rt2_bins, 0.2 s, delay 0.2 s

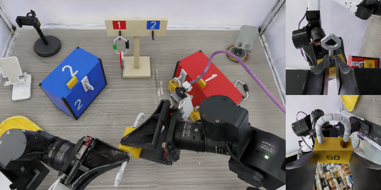R 129 8 274, 24 89 -38, -15 -35 -93, 54. L 97 34 274, -39 -92 8, -8 -6 -100, 10. Camera 5 0 720, 48 -2 -88, -1 -100 2

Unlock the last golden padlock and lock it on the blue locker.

0 128 128 128 136 126 127 217 128 128 128 128 129 128 255
